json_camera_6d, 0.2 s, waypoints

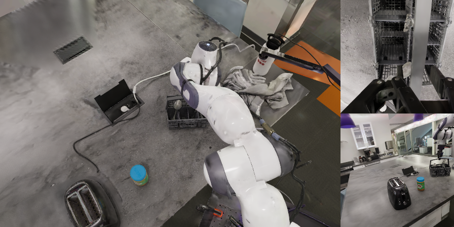R 87 -78 1175, -13 49 86, 6 87 -48, 44. Camera 1219, -1 -46 -89
{"arm": {"position": [0.087, -0.078, 1.175], "rotation": [0.989, 0.011, 0.145, 0.061, 0.874, -0.482], "gripper": 0.044}}

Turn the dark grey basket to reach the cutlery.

{"arm": {"position": [0.087, -0.077, 1.176], "rotation": [0.989, 0.016, 0.146, 0.055, 0.884, -0.465], "gripper": 0.044}}
